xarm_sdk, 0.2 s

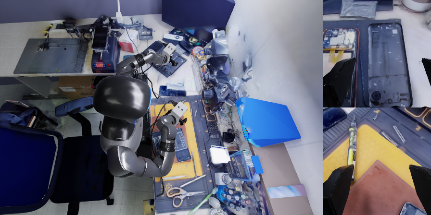R 229 112 69, 51 53 -68, 73 -68 1, 63. L 189 466 72, 50 54 -68, 73 -69 -1, 80. Camera 135 -167 800, -1 40 -92, 100 2 0
right.set_servo_cartesian([229.0, 111.6, 69.5, 178.8, -47.1, 48.0])
right.set_gripper_position(658)
left.set_servo_cartesian([188.6, 466.4, 72.1, -179.3, -47.5, 46.1])
left.set_gripper_position(836)

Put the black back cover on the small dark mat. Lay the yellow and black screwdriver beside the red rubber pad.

right.set_servo_cartesian([228.1, 79.9, 74.8, 180.2, -47.6, 46.5])
right.set_gripper_position(798)
left.set_servo_cartesian([178.0, 450.8, 88.8, -180.0, -48.9, 41.3])
left.set_gripper_position(850)
